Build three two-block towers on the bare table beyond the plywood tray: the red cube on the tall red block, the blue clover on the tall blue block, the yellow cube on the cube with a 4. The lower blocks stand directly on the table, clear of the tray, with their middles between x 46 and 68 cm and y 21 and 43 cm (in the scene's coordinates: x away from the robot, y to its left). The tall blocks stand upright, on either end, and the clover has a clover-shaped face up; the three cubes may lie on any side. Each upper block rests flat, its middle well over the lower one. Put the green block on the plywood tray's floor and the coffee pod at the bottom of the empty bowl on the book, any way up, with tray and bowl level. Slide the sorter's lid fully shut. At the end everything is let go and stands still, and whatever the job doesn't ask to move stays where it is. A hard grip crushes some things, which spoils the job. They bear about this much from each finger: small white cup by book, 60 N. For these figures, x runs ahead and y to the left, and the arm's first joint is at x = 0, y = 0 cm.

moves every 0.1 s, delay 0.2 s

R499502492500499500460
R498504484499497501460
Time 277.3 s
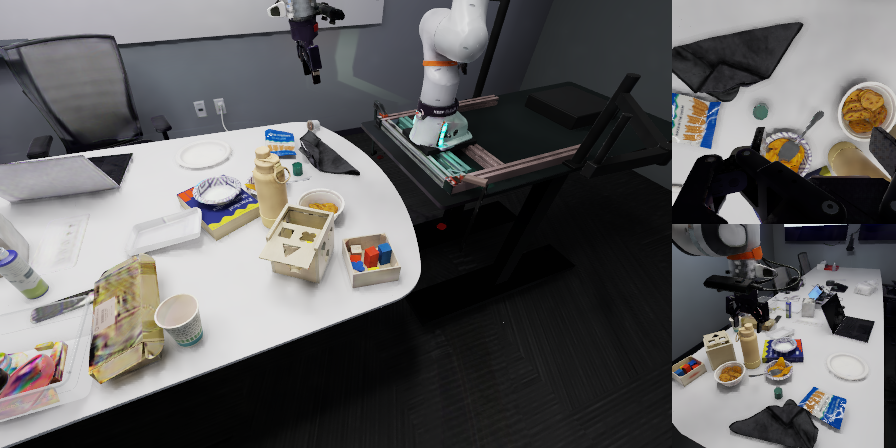C543 R482591502514599501533496406088e584479520

R496509465499494502460
R493513449498491502460
R491518431497488503460
R489521420497487503460
R486523414497486503460
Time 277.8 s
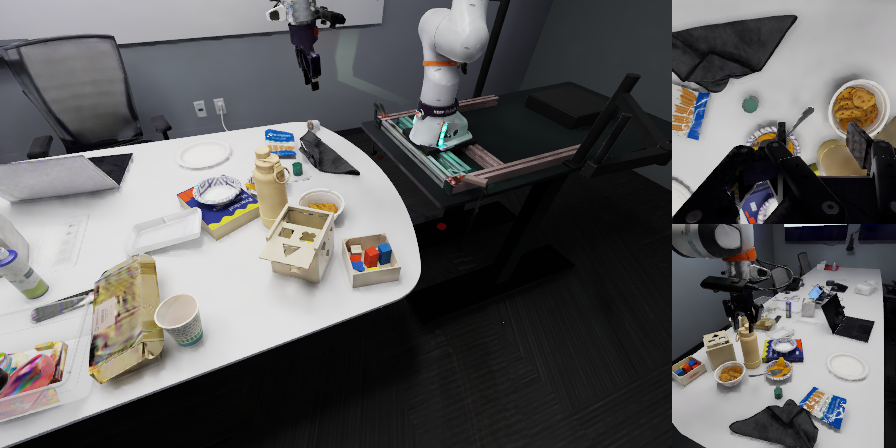C543 R482593494512599501540496408050e582480518

R483523412497486503465
R481522411497486503475
R480522410496486503485
R480522410496486503494
R480523409496486503500
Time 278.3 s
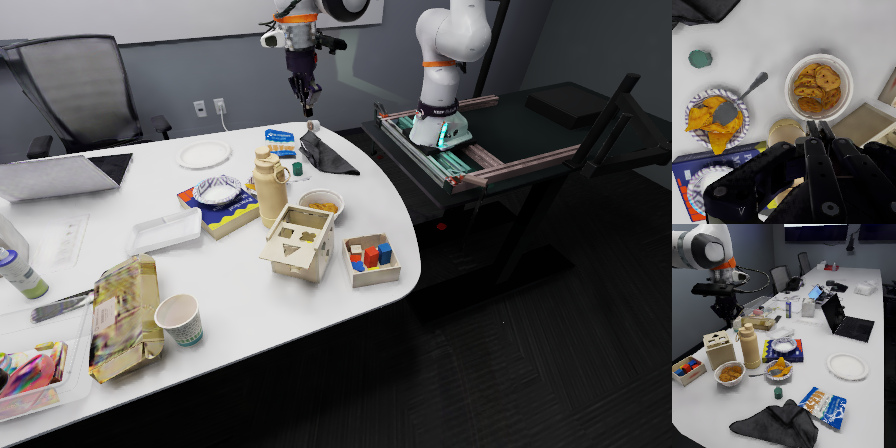C543 R479601463507600499557495418003e571481510

R480523408496486503500
R479524408496485503500
R478524408497485503500
R477524408497484503500
R477524408497484504500
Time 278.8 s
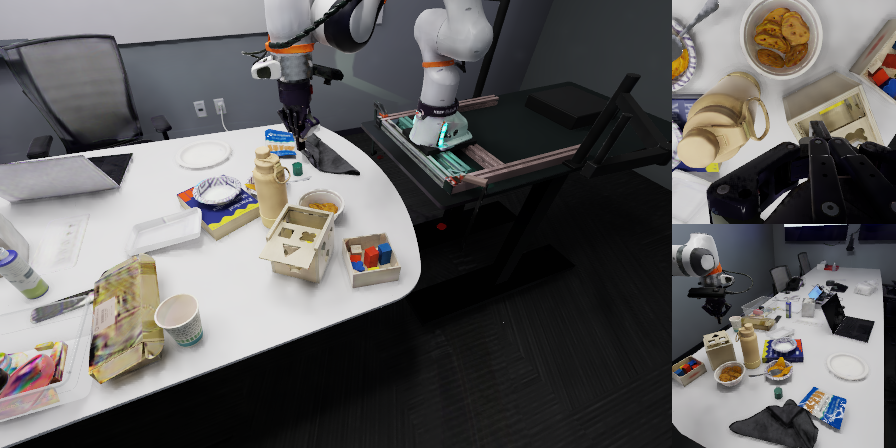C543 R476608431503600496572495430000e558486498

R476525407497484504500
R476525407497483504500
R476526406497483505500
R476534411497483505500
R478542416497484505500
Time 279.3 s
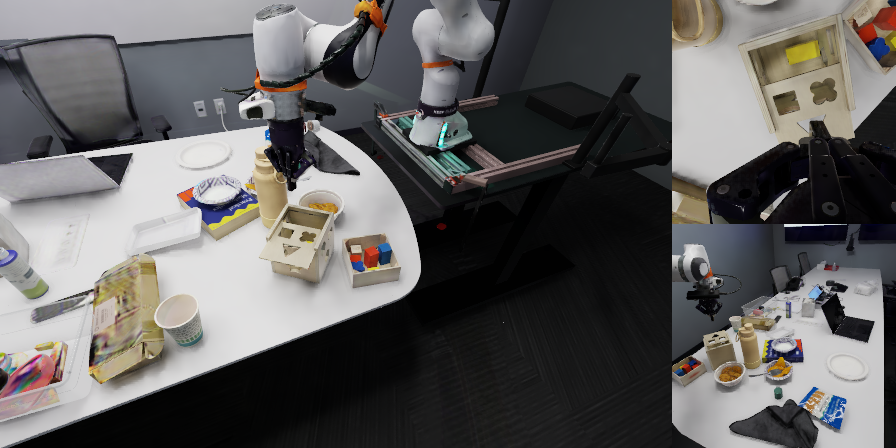C543 R472616399500600492584496446000e545498483

R479549430498485504500
R480553442497486504500
R481549456497488504500
R483544466497490503500
R485531475498493503500
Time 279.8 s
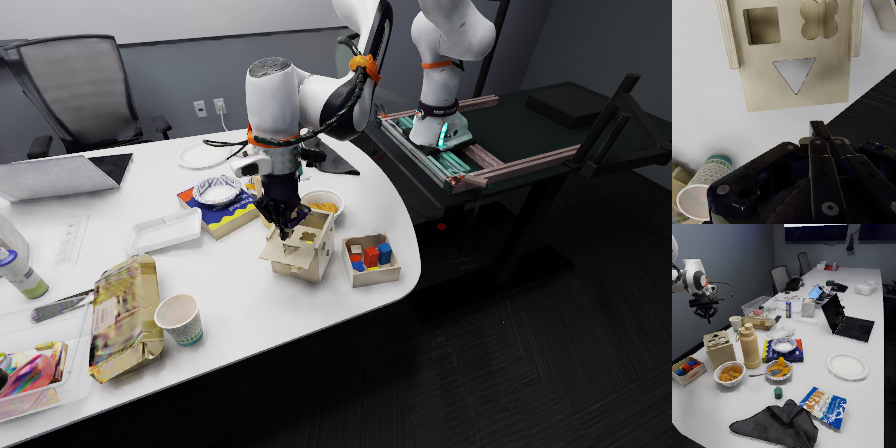C543 R469632375498599490592498462000e536516469

R488521479498494503500
R490509483498496503500
R492502486499497502500
R493499489499498502500
R493498491499498502500
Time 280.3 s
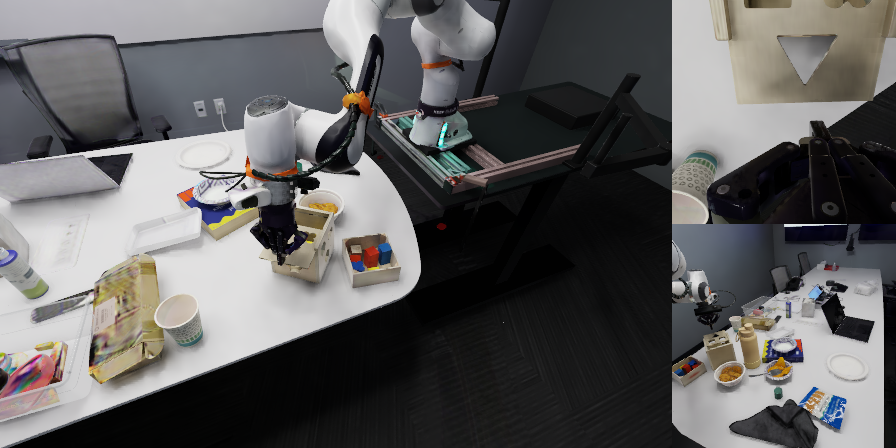C543 R466643370498599488595498468000e532527464

R494499493
R495499494
R496500494
R497500496
R498501498
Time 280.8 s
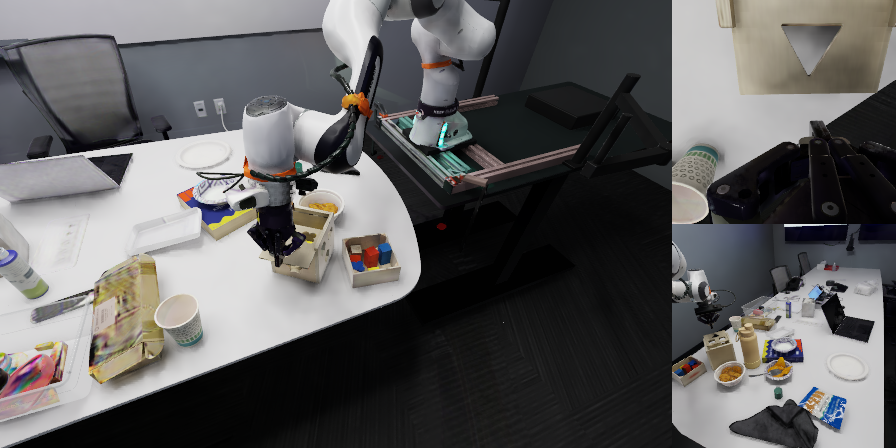C543 R465643368496599487595499469000e532528464

R499500499
hold
hold
hold
R501500502
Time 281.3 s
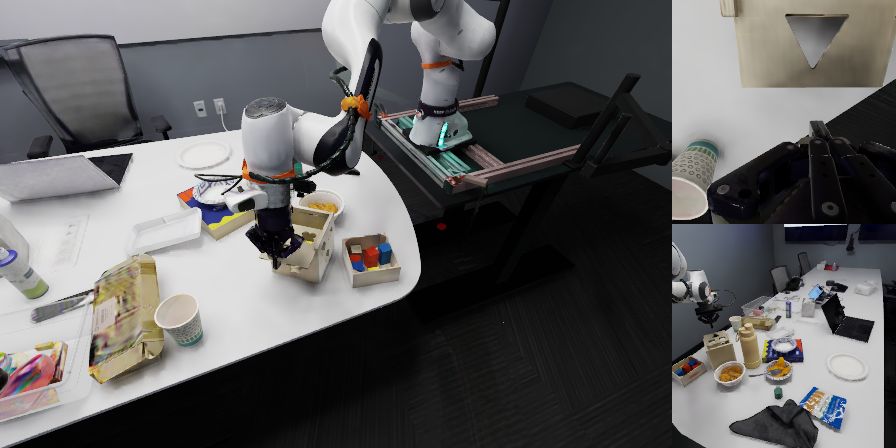C543 R464643367496599487595500470000e531529463

R501500502
R501500502
R501500502
R501500502
R501500502
R501500502
R501500502
R501500502
R501500502
R501499501
hold
R501506502
R500513502
R500520504
R499525505
R500523510
R500518515
R501510520
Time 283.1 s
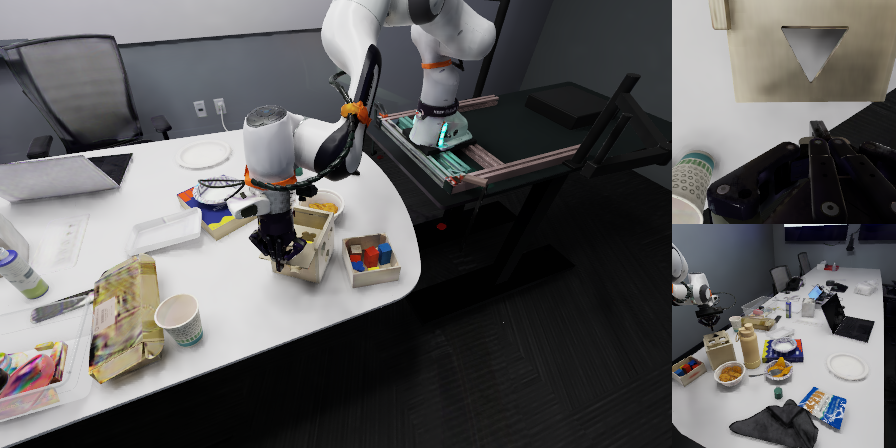C543 R466648369497599489595499470000e531530463

R502504523
R505498527
R507494529
R509493529
R509492529
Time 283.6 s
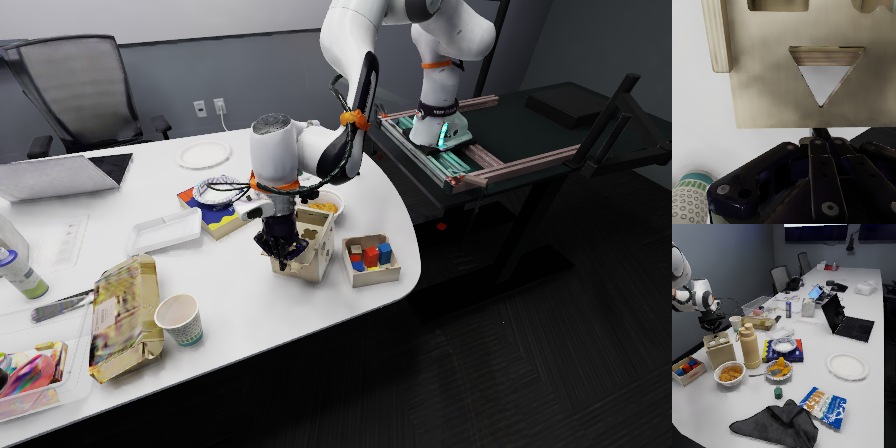C543 R466653375497599488595499470000e530529465

R508493525
R507493520
R507494517
R506494514
R505494510
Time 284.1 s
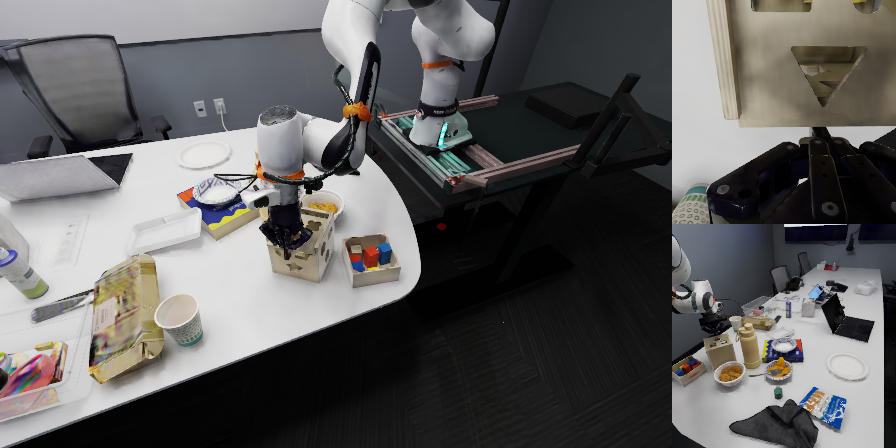C543 R468653383497599489595499470000e530523468

R503495507
R502495505
R502495503
R501495503
R501495503
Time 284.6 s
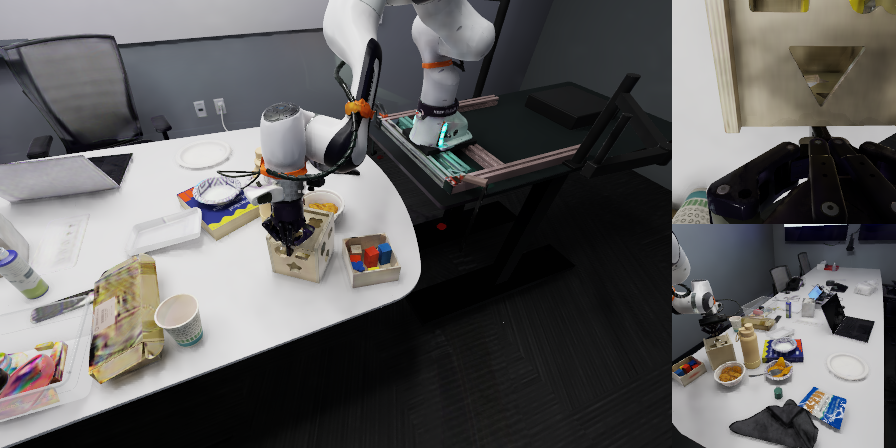C543 R469652385497599489595499470000e531521469

R501496502
R501497502
R501498502
hold
hold
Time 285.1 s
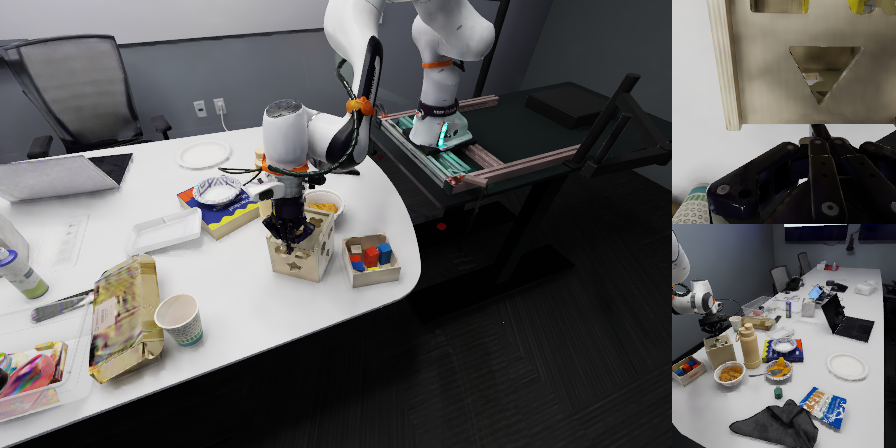C543 R469651385496599487595500470000e531520470

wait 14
R498500493
R496498487500499500500
R496487486500499501500
R496476487499499502500
R497467491499499503540
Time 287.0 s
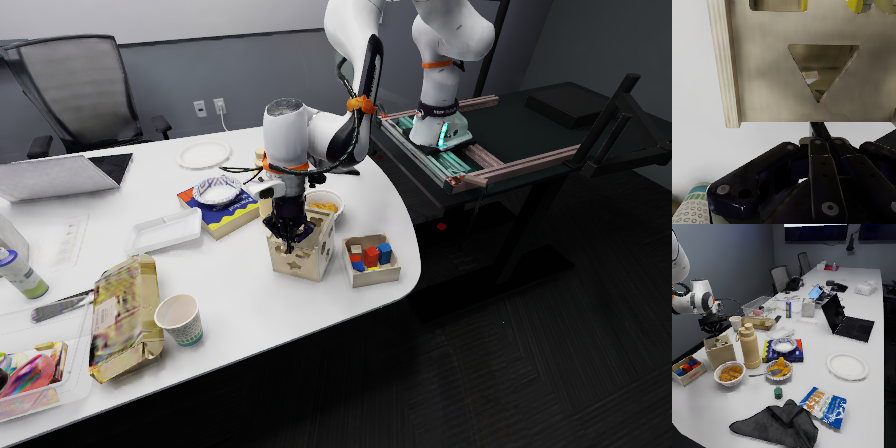C543 R470650385496599486595500470000e531519471

R500459495500500503540
R507461501501503502540
R515467506501506501537
R533476514502513500528
R548484521502519499519
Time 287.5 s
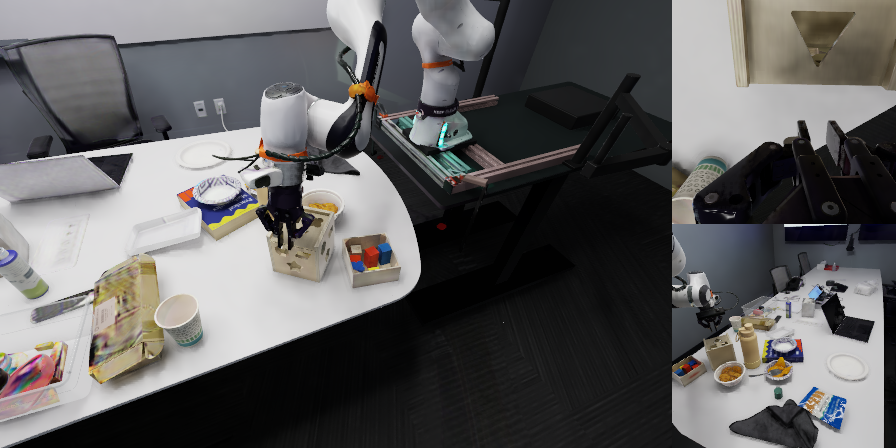C543 R468641381493598484595502470027e534515472

R566488528501526498509
R578489532500531499500
R586489537500534499500
R588488539499535499500
R581490538499533500500
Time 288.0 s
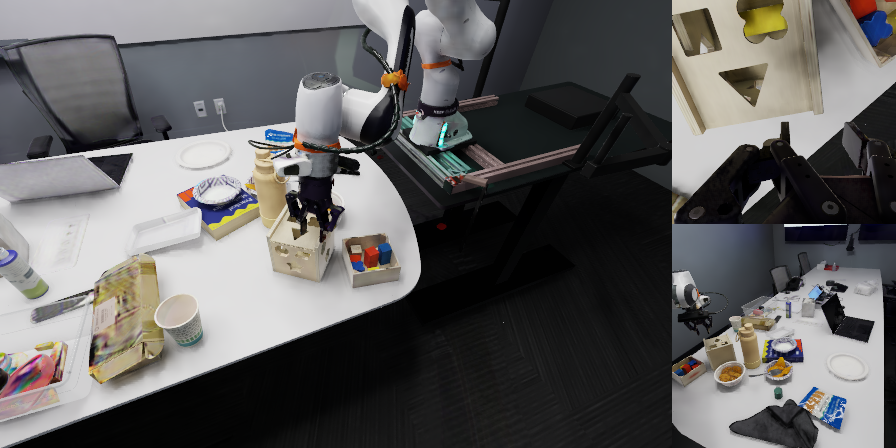C543 R487639386492599488585500448050e544505473

R573492536498531500500
R557498531498526500500
R544504525498523500500
R527507518498517501500
R515508511498513501500
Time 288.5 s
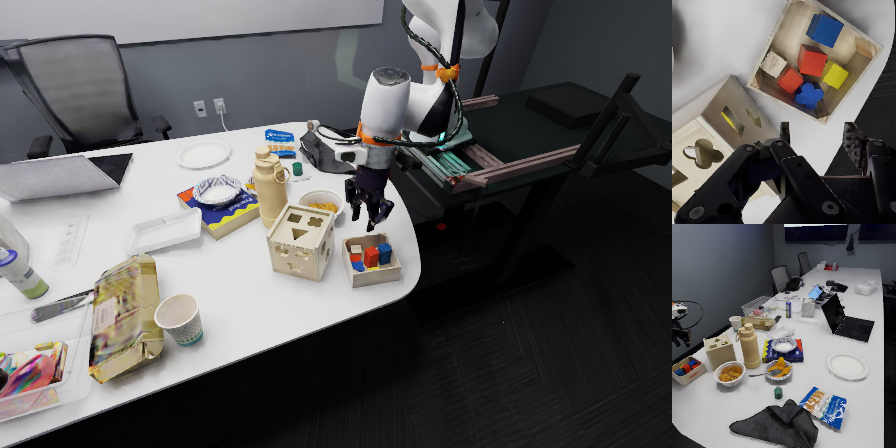C543 R516639396491599491561499421050e560495475

R506503506498509501500
R501499502498506501500
R498497499499504502500
R498496498499503502500
R499496498
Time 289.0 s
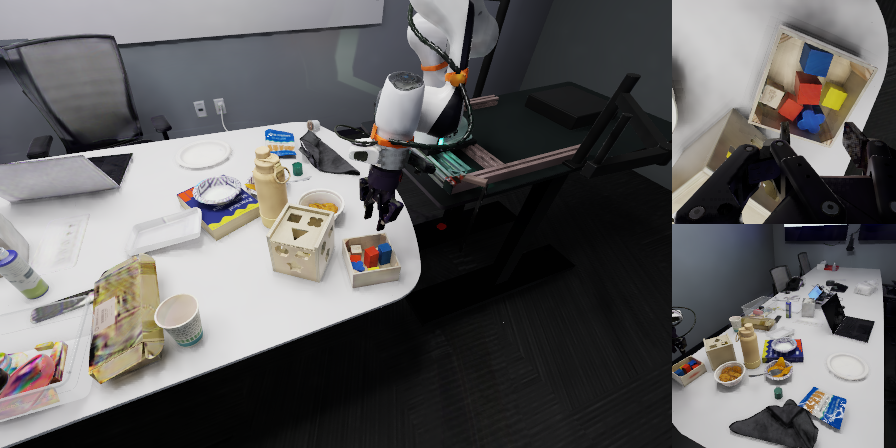C543 R522642400491599492551498414050e563494475

R500496498
R500497498
R500497499
R500498500
R500498501
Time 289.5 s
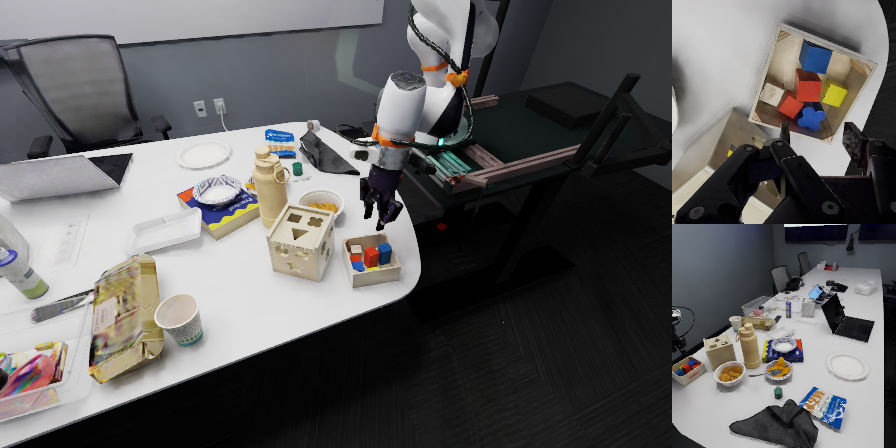C543 R522642400489599492550498413050e564494475

hold
hold
hold
hold
hold
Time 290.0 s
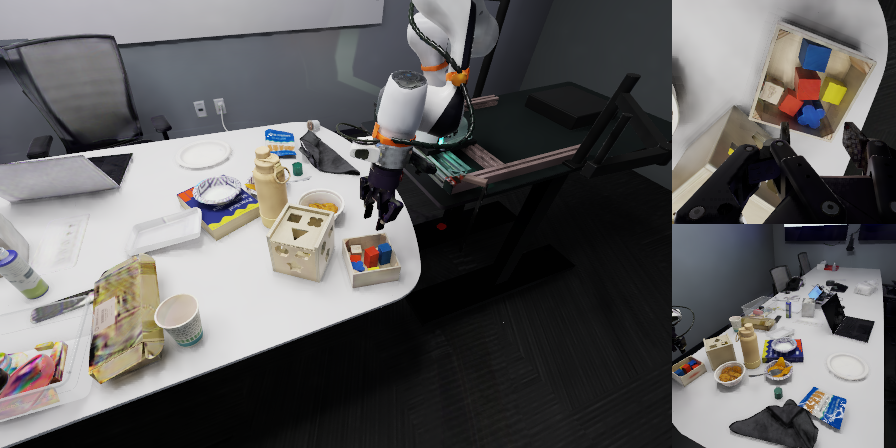C543 R521642400489599492549498413050e564494475

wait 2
R500508499500500498500
R500516498501501497500
R501527497502502495500
R501537495502502494500
R500542491502502493500
R499543488502502493500
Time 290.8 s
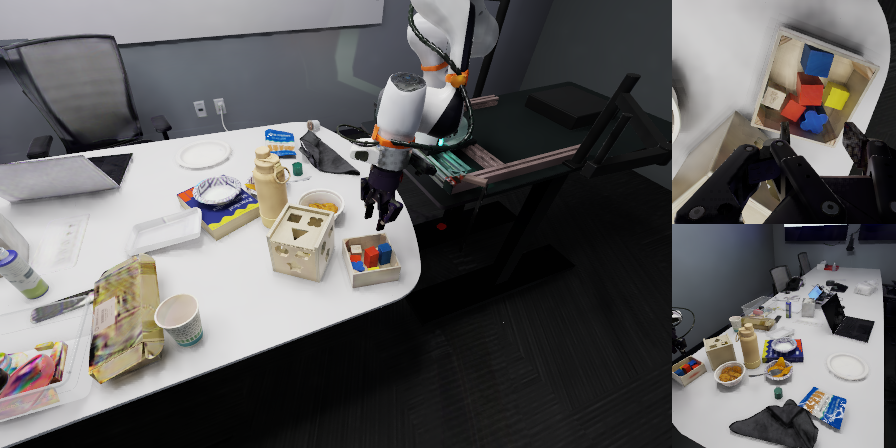C543 R522644401490599493548499412050e563495474

R497539487501501494500
R497536486501501494500
R497530487501501495500
R498526487501500495500
R498523489501500496500
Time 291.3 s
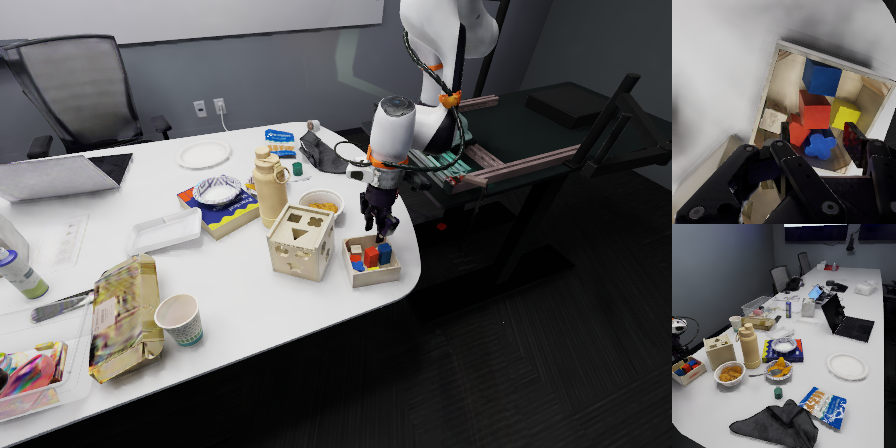C543 R523655401496600496545498411050e558501468

R499522490501499497500
R499521491501499497500
R499521491501499497500
R499521491501499497500
R499521491
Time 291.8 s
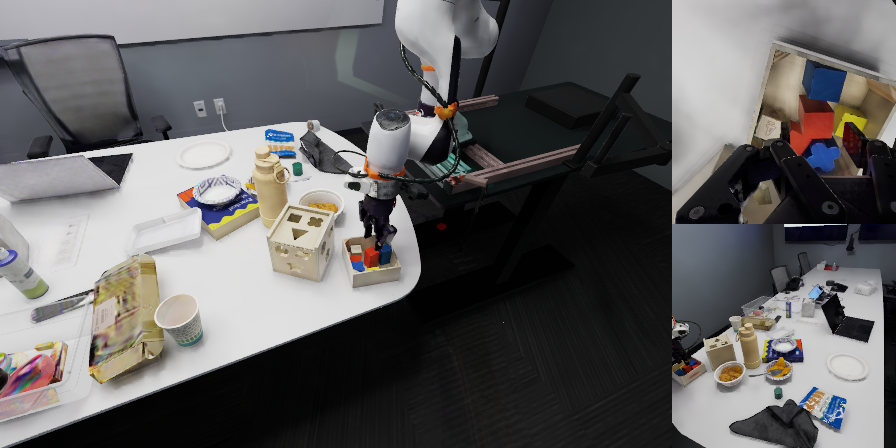C543 R523661400497600497545499411050e556505464

R499521492
R499521492501499497500
R499518492
R498518491
R499517492
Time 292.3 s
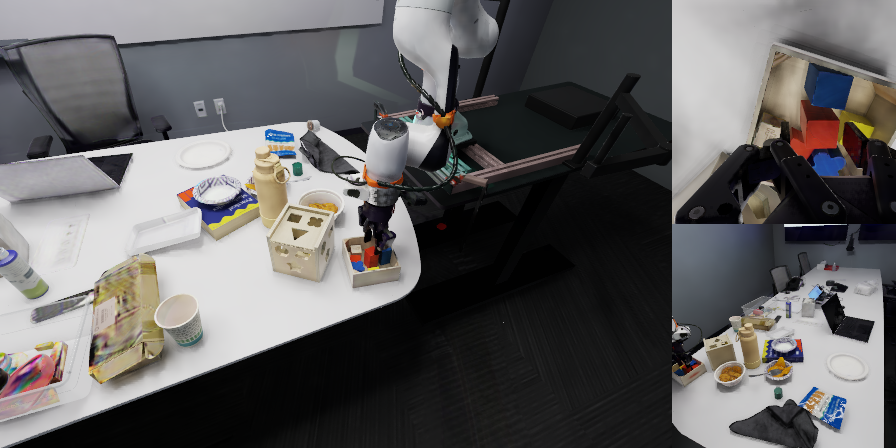C543 R523665400498600499545500411050e554508462

R499516492
R499516492501499498500
R499516492
R499514492
R499512492
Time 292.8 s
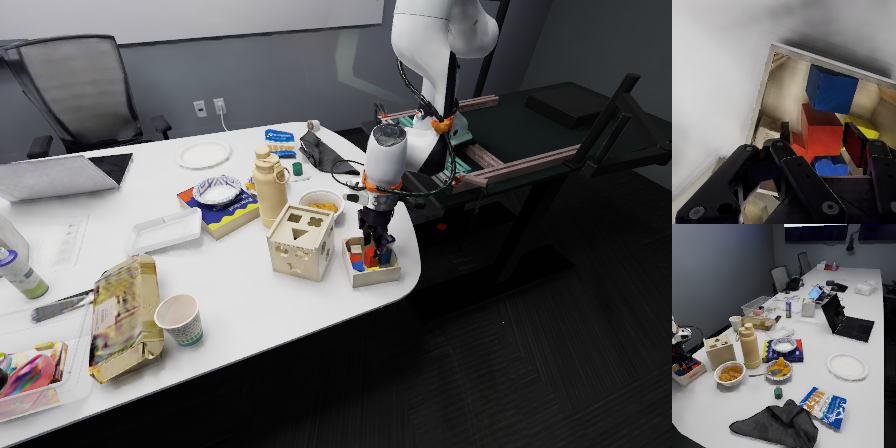C543 R523668400499600500545501411050e554510461

R499510493
R499509493
R499509493
R499509493
R500508494
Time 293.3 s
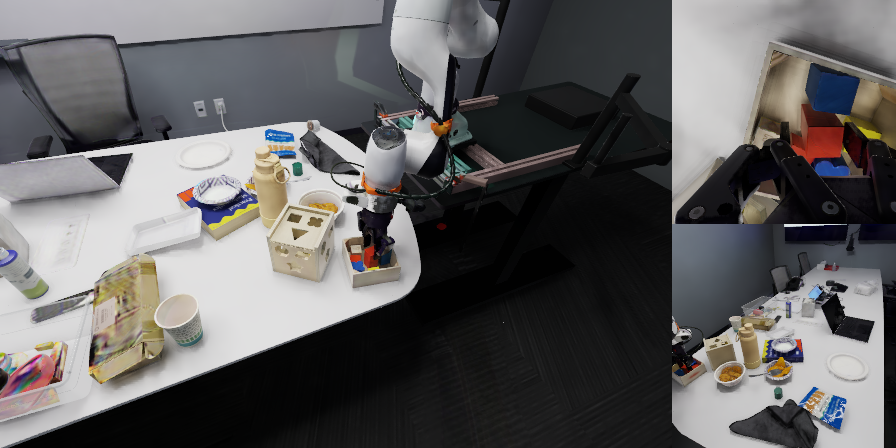C543 R523669400499600500546501411050e553512460

R501506496
R501504498
hold
R500499501
R500497502
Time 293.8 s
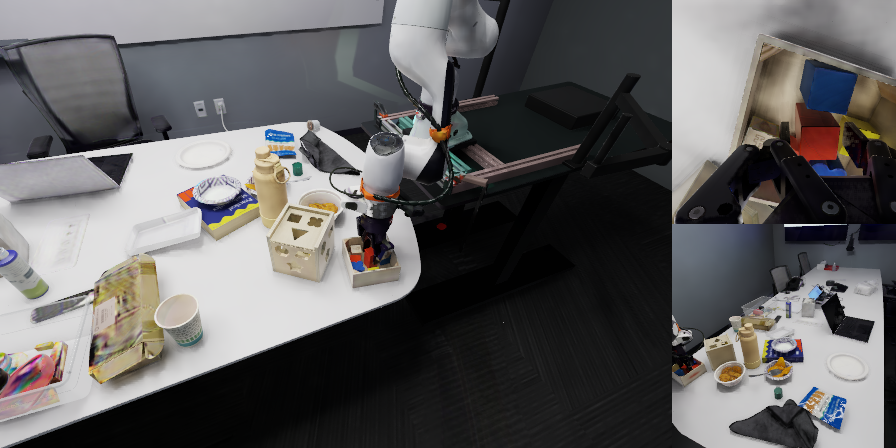C543 R523672398500600500546500411050e552514458

R500497502
R500497502
R500497502
R500497502
R501497501
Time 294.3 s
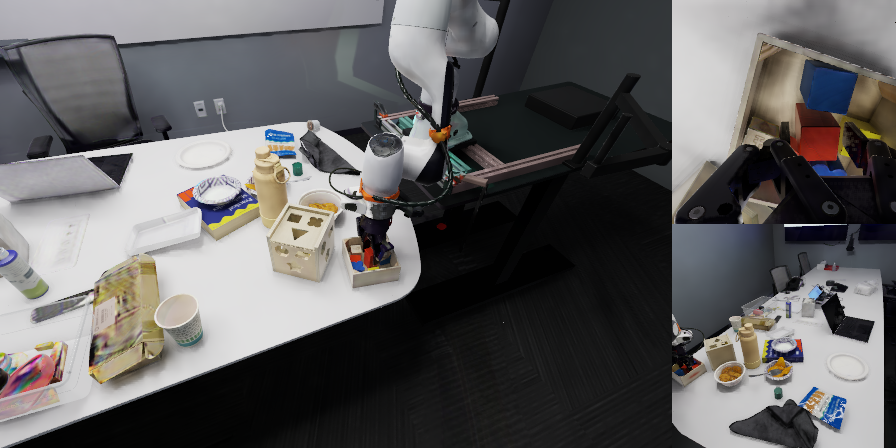C543 R522672398500600500546500411050e552514458

R501497501
R501497501
R501498502
R501498502
R501499502
R501500502
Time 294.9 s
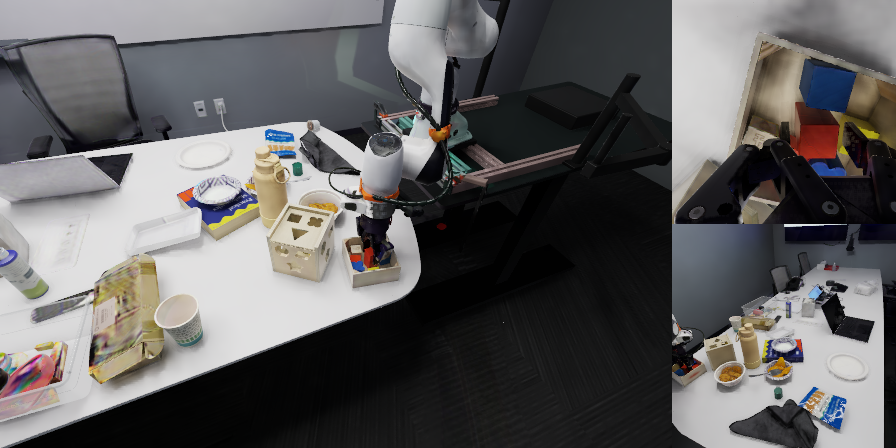C543 R522671398500600500546500411050e552514458

R501500503
R501500502
hold
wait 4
R500500500500500500460
R500500500500500500460
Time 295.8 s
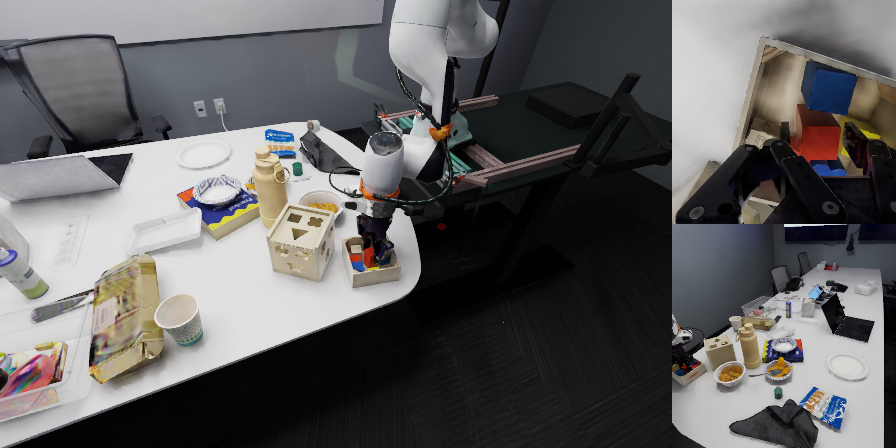C543 R523671398500600501546500411050e552514459

R500500500500500500460
R500500500500500500464
R500501500500500500471
R499501500500500500471
R499501500500500500471
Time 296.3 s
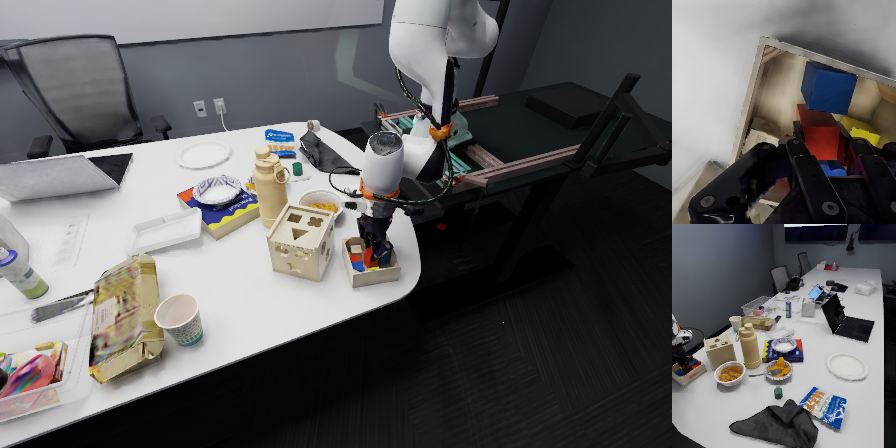C543 R523671398500600501546500411029e552513459

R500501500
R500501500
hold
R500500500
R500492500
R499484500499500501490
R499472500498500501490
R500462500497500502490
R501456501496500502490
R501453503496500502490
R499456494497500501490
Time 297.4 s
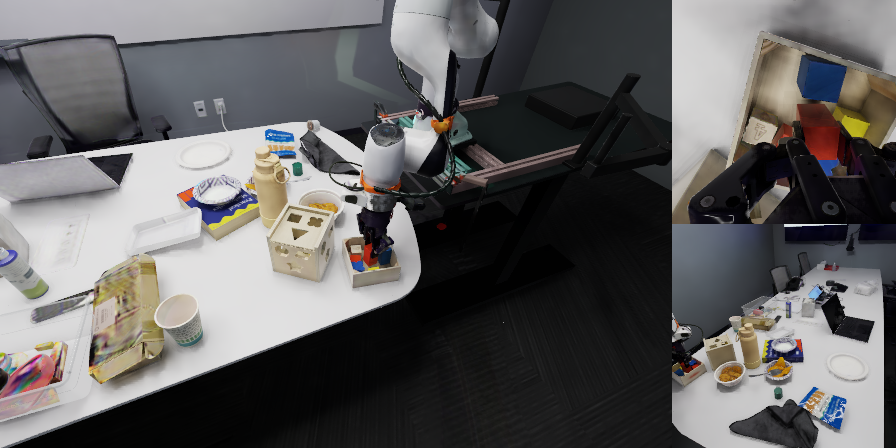C543 R522665397499600498546499411029e554510461

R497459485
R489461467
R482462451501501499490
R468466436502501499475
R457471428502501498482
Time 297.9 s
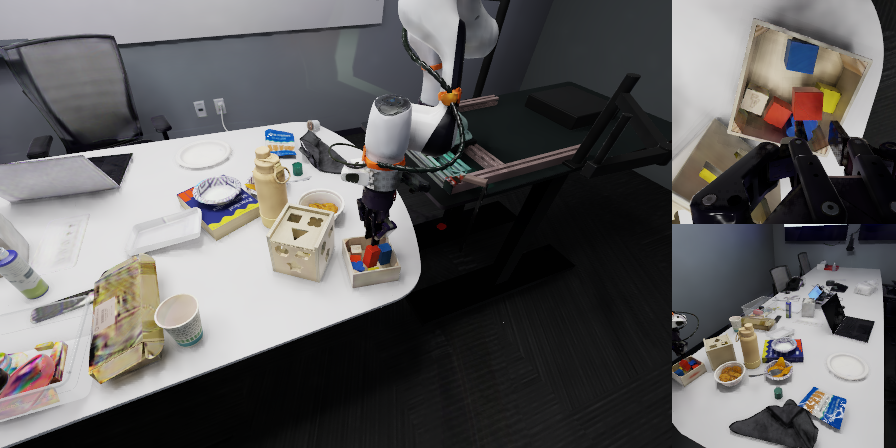C543 R520649392497600495547497412022e557502467

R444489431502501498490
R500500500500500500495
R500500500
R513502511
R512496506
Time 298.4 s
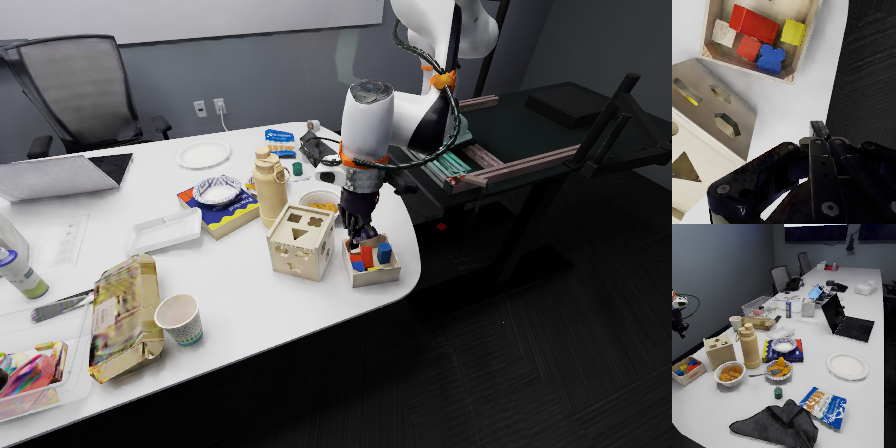C543 R508638376497600496546498411000e555505465

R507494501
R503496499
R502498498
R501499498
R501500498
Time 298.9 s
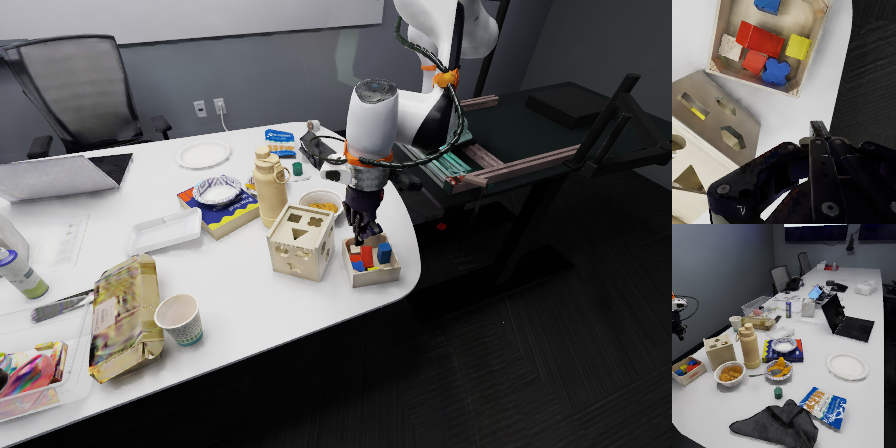C543 R511638379498600497547498411000e556504466

hold
hold
hold
hold
hold
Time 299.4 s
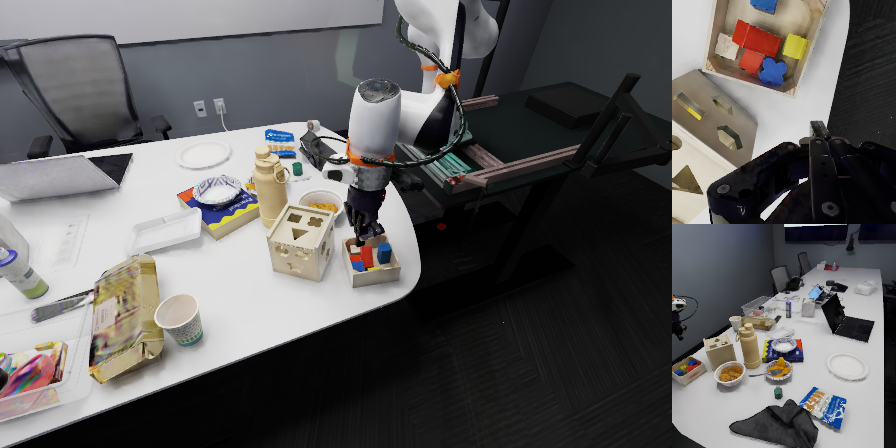C543 R511638378497600495547497412000e556503466

hold
hold
hold
hold
R504504505500501500540
R508508509500502500540
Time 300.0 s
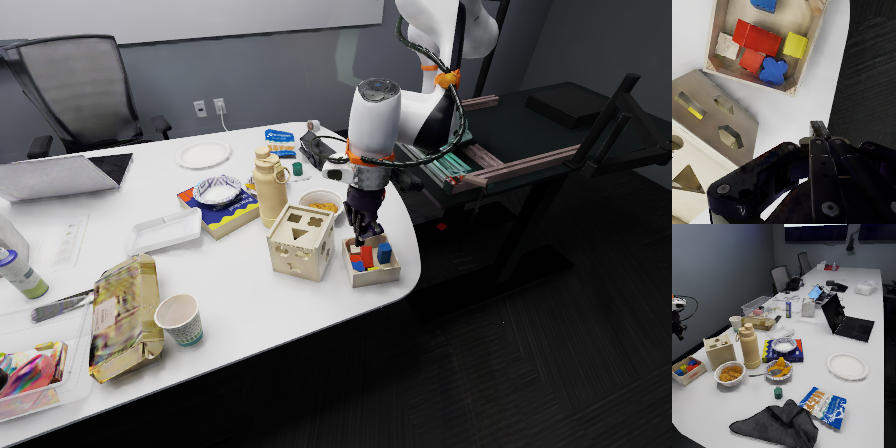C543 R511638378497600495546497411000e556503466

R518517520500503500540
R526523528500505500537
R534530538500506499528
R539534544500507499519
R538533544500507500510
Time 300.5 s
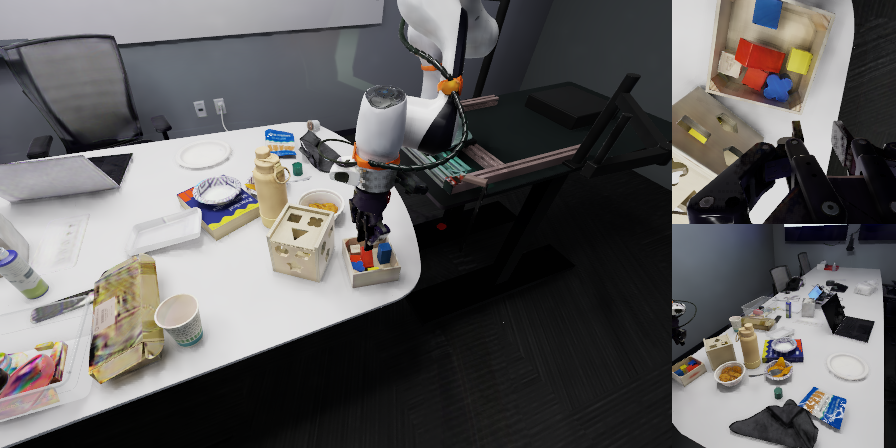C543 R516643383497600496543497410036e557503466

R536530542500507500500
R529524534499506500500
R523520527499505500500
R515515518499504500500
R509512511
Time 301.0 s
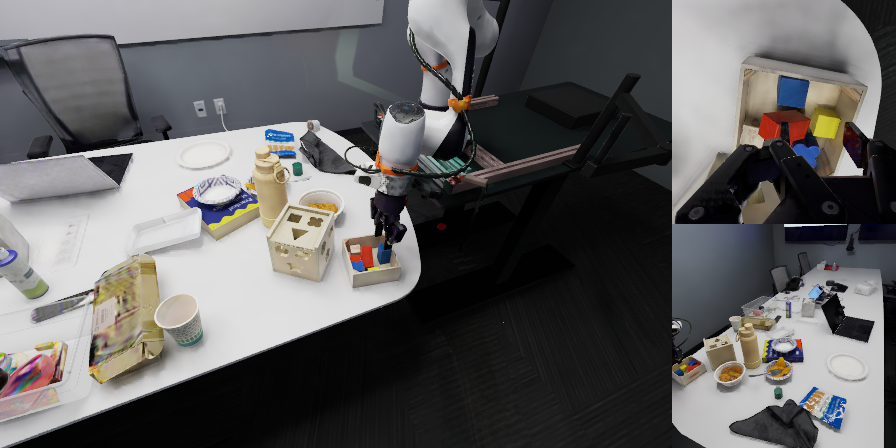C543 R529656397497600496535497406050e561502465

R504507505
R501505501
R500503499
R500503498
R500503497
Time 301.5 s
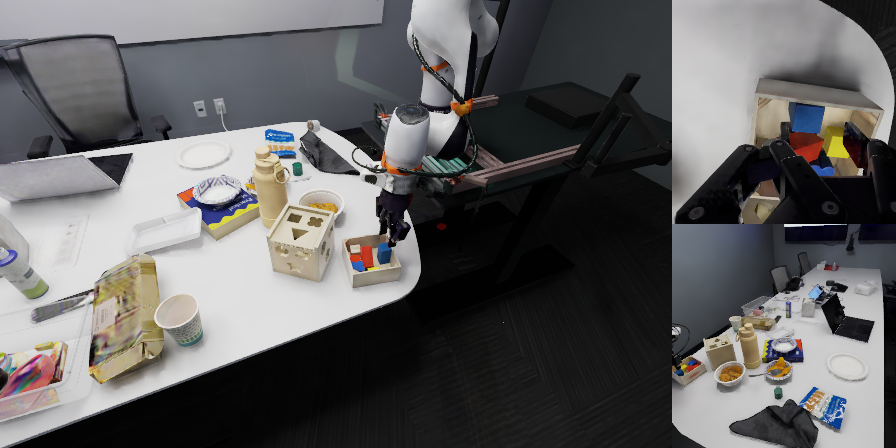C543 R533659402497600495532497405050e561502465

R501503497
R501503497
R500503498
R500503498
R500503498
R499503498
R499502498
R499501497
R499500497
R500500498
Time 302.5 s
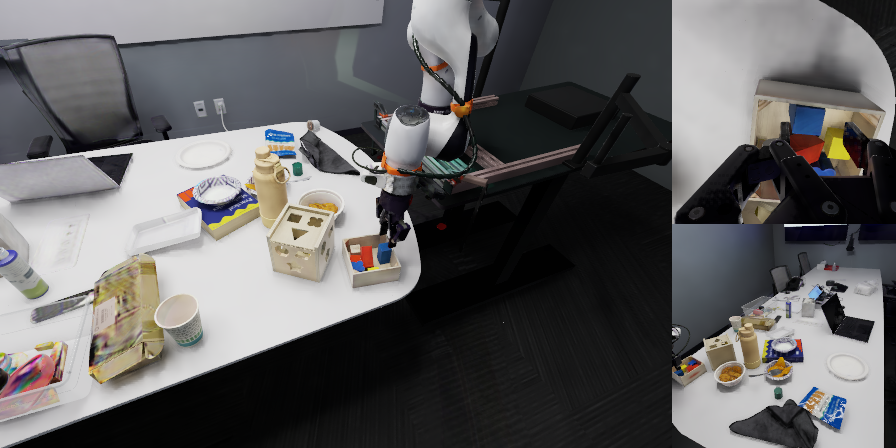C543 R533660402497600495532496405050e561503465

hold
hold
hold
R500502501501502499500
R499505501502505498500
R498506501502505498500
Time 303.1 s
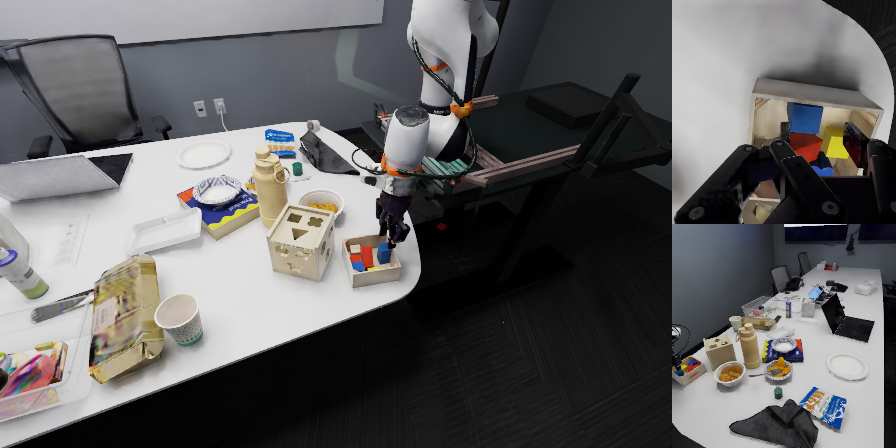C543 R532660401497600495532496405050e561503464

R498508502502506498500
R498509503503507498500
R498508503503507498500
R498508503503506498500
R498508503503504498500
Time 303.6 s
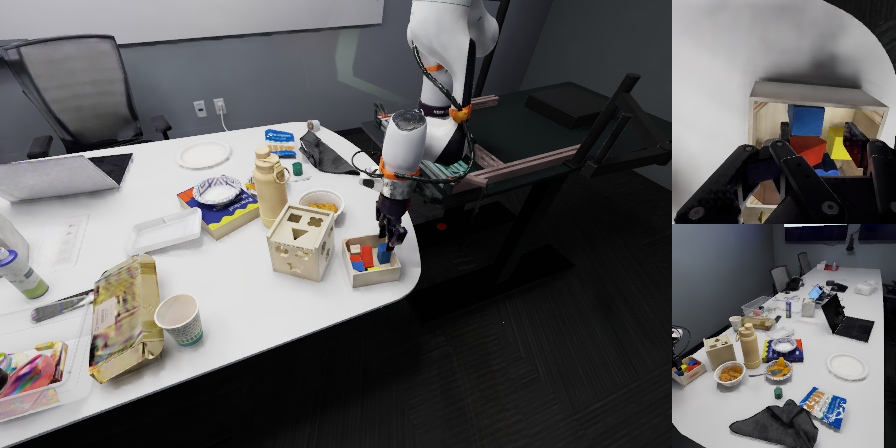C543 R532662401498600495526496403050e561505463

R498507503503503498500
R498508503503502498500
R498508503503502498500
R499507503503501498500
R499508503503501498500
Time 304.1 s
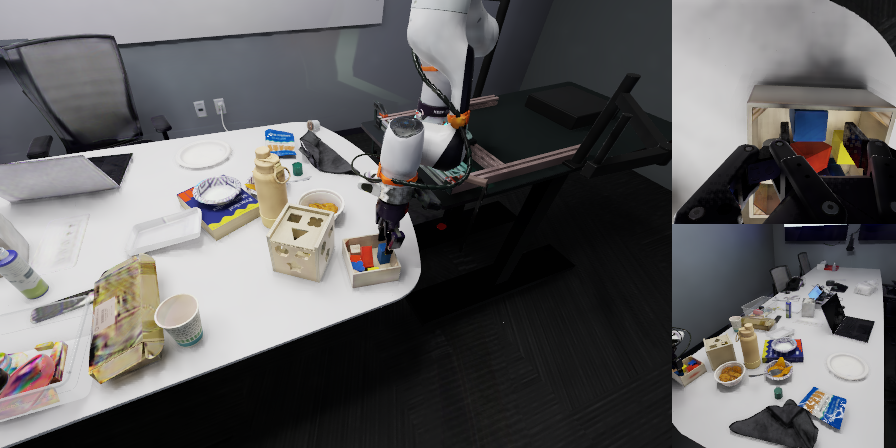C543 R532665401499600497522497403050e560507461

R499508503503501498500
R499507503503501499500
R499508503503501499500
R499509503503501499500
R499507503
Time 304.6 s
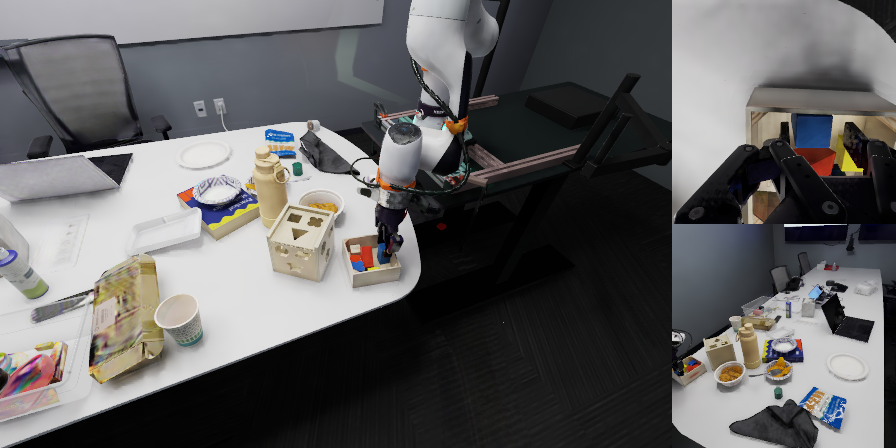C543 R531668401499600498522498403050e559509459

R499507503
R499506503
R499504502
R499502502
R499500502
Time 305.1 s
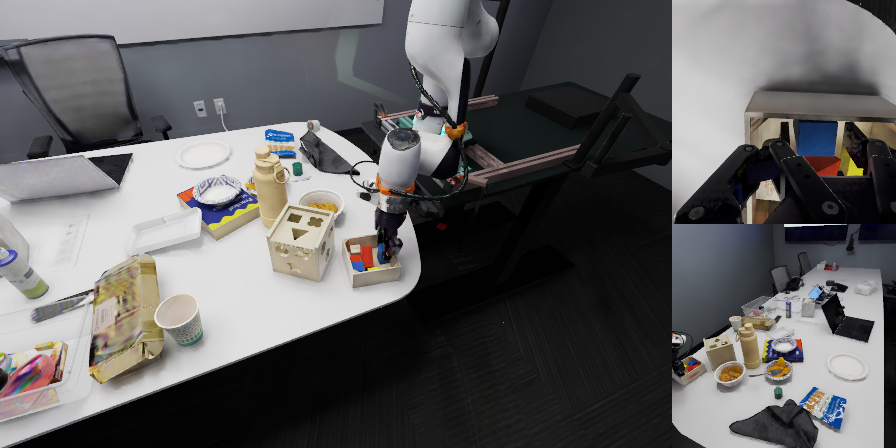C543 R532671401500600499522499402050e559511458

R499499502
R499499502
R499499502
R499499502
R499499502
R499499502
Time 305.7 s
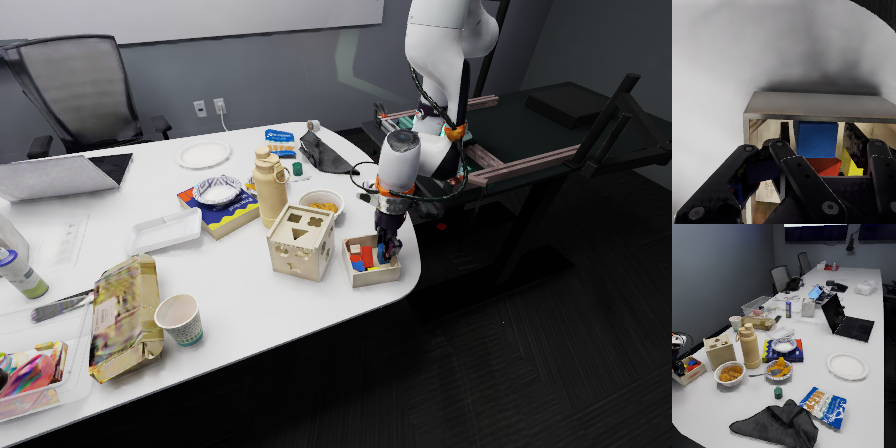C543 R532671401500600500522500402050e558512457

R499499502
R499499502
hold
hold
hold
